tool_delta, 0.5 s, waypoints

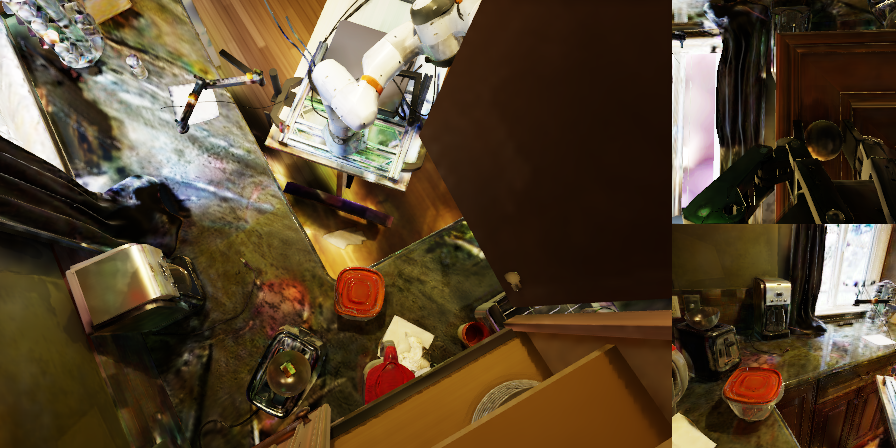R 249 801 408, -86 40 -32, 36 1 -93, 31. Camera 1396, 0 97 23, 100 0 0

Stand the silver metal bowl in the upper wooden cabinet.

R495501498500498501524
